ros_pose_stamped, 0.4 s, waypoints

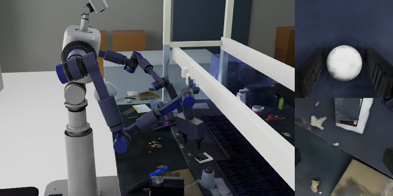R 530 -358 99, 18 10 -98, 51 -86 1, 82. L 613 146 22, 44 1 -90, 1 -100 0, 39. Camera 122 -1766 869, 12 93 -34, 99 -13 0
right_pose: {position: {x: 0.5304, y: -0.3582, z: 0.0989}, orientation: {x: -0.960, y: -0.261, z: -0.098, w: 0.024}}
right_gripper: {position: 0.0818}
left_pose: {position: {x: 0.6135, y: 0.1458, z: 0.0216}, orientation: {x: -0.974, y: -0.003, z: -0.225, w: 0.003}}
left_gripper: {position: 0.0388}

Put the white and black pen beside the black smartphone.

right_pose: {position: {x: 0.5311, y: -0.3575, z: 0.0981}, orientation: {x: -0.959, y: -0.264, z: -0.098, w: 0.023}}
right_gripper: {position: 0.0816}
left_pose: {position: {x: 0.6063, y: 0.1453, z: 0.0354}, orientation: {x: -0.974, y: -0.003, z: -0.225, w: 0.004}}
left_gripper: {position: 0.0374}
